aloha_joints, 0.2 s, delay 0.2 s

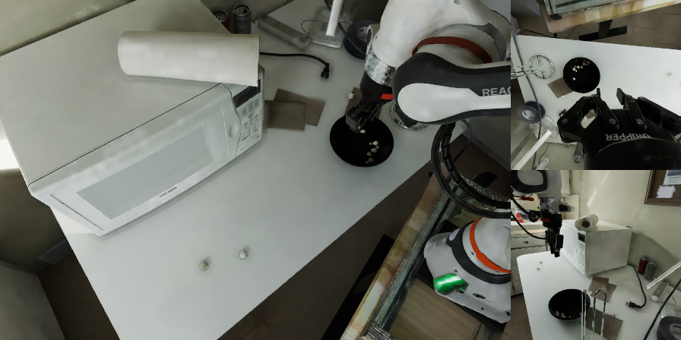R joints -7 -30 -3 -159 -5 130 3, 351 -63 255, 0 -3 -100, 17 99 -3, 43. Camera 277 420 864, 28 -35 -89, -79 -61 0
[-0.116, -0.518, -0.048, -2.771, -0.086, 2.276, 0.055, 0.49]

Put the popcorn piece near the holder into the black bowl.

[-0.037, -0.400, 0.029, -2.765, -0.008, 2.388, 0.168, 0.49]
